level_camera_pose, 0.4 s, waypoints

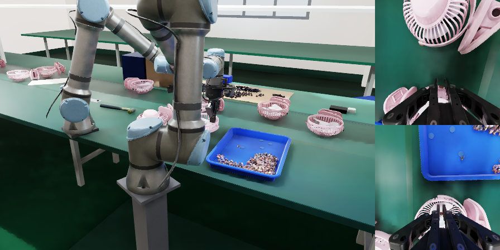R 118 513 1256, 0 100 0, -44 0 -90, 11. L -14 545 1321, -7 99 -13, 37 14 92, 22. Camera 591, 0 40 92, 100 0 0
R529628564500600500456500410011 L497636580493599487537514592022

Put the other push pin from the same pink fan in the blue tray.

R529628564500600500456500410000 L498636580493599487537515592000
